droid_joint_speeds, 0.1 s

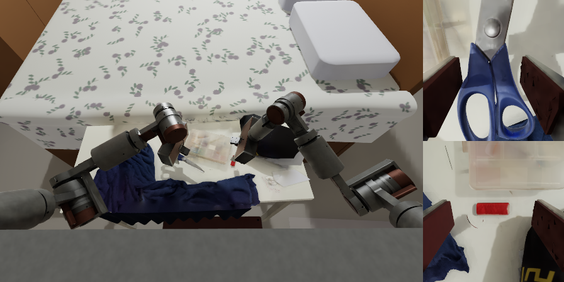R joints 134 -83 -127 -78 41 96 -34, 447 -98 95, 10 29 -95, 95 -30 1, 63. L joints -114 -93 150 -87 -20 101 48, 442 140 63, 0 0 -100, -94 35 0, 43. Torso joints 112. Base. Head 0 60. Camera 66 0 827, 51 0 -86, 0 -100 0

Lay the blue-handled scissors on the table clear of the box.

[0.00, 0.00, 0.00, 0.00, 0.00, 0.00, 0.00, 0.27, 0.01, 0.01, 0.00, 0.08, 0.00, -0.06, 0.10, 1.00, 0.000, 0.000, 0.000, 0.00, 0.00, 0.00]
